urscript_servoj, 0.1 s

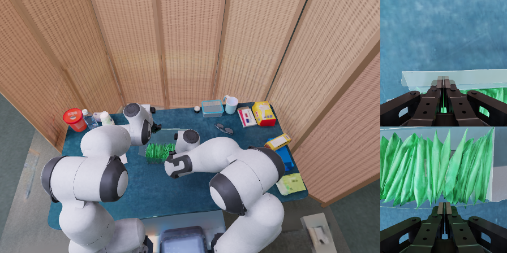R joints 29 6 3 -148 13 169 -27, 435 11 114, 19 18 -96, 3 -98 -18, 1. L joints 13 4 -22 -138 -11 160 -44, 560 150 189, 30 -14 -94, -4 -99 14, 1. Camera -126 -22 1228, 57 -2 -82, -2 -100 2
servoj([0.5095, 0.1087, 0.0482, -2.5825, 0.2279, 2.9498, -0.4692]) # right
rq_move(251) # right
servoj([0.2218, 0.0722, -0.3885, -2.4103, -0.1883, 2.7985, -0.7640]) # left
rq_move(251) # left

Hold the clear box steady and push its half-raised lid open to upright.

servoj([0.5099, 0.1181, 0.0493, -2.5857, 0.2291, 2.9496, -0.4698]) # right
rq_move(255) # right
servoj([0.2204, 0.1377, -0.3693, -2.3382, -0.1315, 2.7480, -0.7932]) # left
rq_move(255) # left
